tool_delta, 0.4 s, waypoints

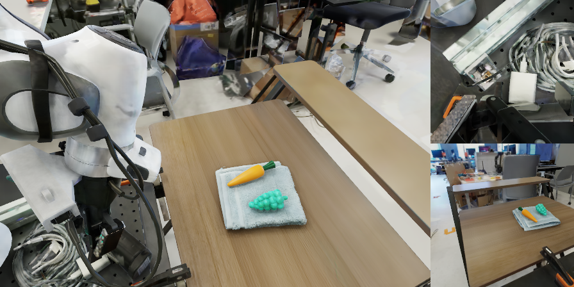R -222 449 227, -31 91 -29, -72 -3 69, 63. Camera 531, 0 69 73, 100 0 0

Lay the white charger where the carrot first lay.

R497494516504502500499
